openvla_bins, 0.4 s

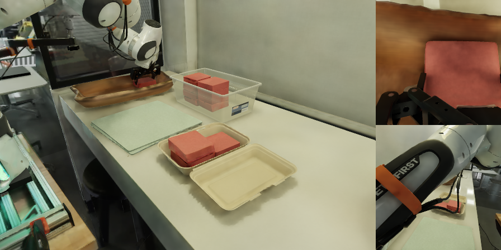R -223 -220 1309, -24 57 78, 85 -26 45, 88. Camera 409, -5 -89 -45

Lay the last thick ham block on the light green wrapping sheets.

128 129 128 128 128 128 255
